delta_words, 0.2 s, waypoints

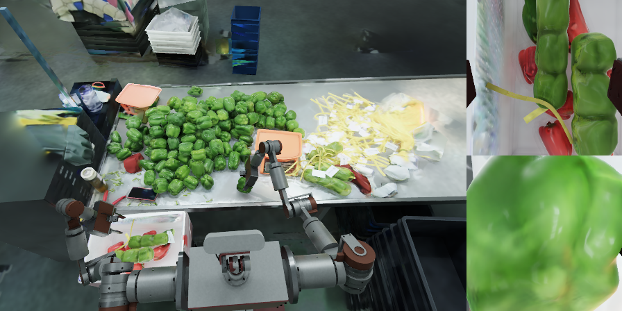R 36 1279 689, -31 94 -16, 1 17 99, 82. L -605 1229 428, 44 90 4, 7 1 -100, 72. Camera 1368, -2 82 57, 100 3 0

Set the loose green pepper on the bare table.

R left 35 up 1 near 10 tipnear 1 cw 1 close 41 L right 0 tipaway 0 close 1
